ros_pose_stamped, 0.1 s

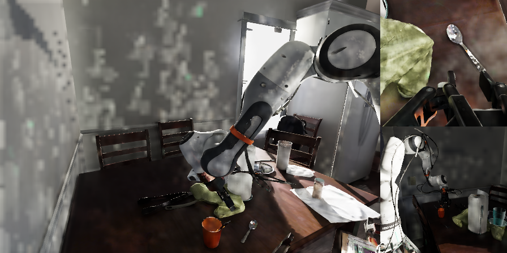R 463 -43 128, -34 -41 -85, -77 63 1, 38. Camera 200 573 604, 59 -77 -23, -79 -61 1
pose: {position: {x: 0.4626, y: -0.0432, z: 0.1275}, orientation: {x: 0.413, y: -0.868, z: 0.114, w: 0.251}}
gripper: {position: 0.0378}

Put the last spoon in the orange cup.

pose: {position: {x: 0.4319, y: -0.0507, z: 0.1226}, orientation: {x: 0.531, y: -0.821, z: 0.112, w: 0.177}}
gripper: {position: 0.0380}
